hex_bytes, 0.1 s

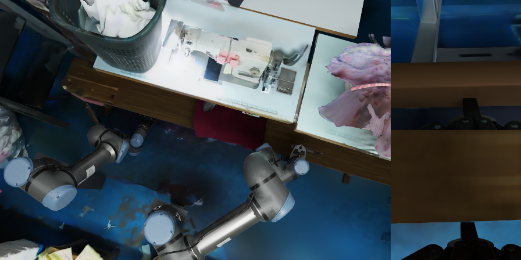R 544 1740 186, 14 96 23, 95 -7 -30, 1. L -294 2015 540, 22 58 78, 96 0 -28, 0. Camera 2155, 0 98 20, 100 0 0

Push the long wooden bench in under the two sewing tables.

7FF8078058067F8804FFB7E87FA7F2800800800FFF
